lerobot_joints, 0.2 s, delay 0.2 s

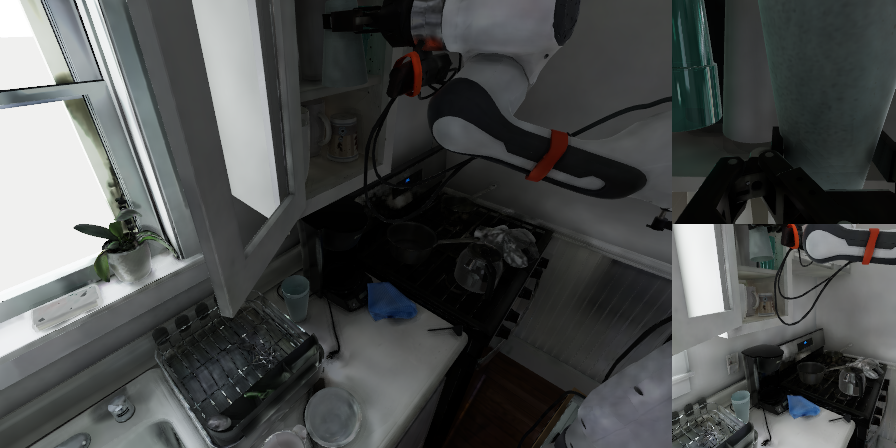R joints -11 -10 28 -82 -23 159 25, 616 220 840, 99 14 -6, -14 99 -4, 64. Camera 100 621 855, 66 -50 -56, -60 -80 0
{"j1.pos": -11.4, "j2.pos": -10.1, "j3.pos": 27.7, "j4.pos": -81.6, "j5.pos": -23.0, "j6.pos": 158.5, "j7.pos": 24.7, "grip.pos": 73}

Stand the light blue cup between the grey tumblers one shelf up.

{"j1.pos": -9.8, "j2.pos": 7.7, "j3.pos": 33.8, "j4.pos": -64.0, "j5.pos": -41.8, "j6.pos": 156.8, "j7.pos": 34.9, "grip.pos": 27}
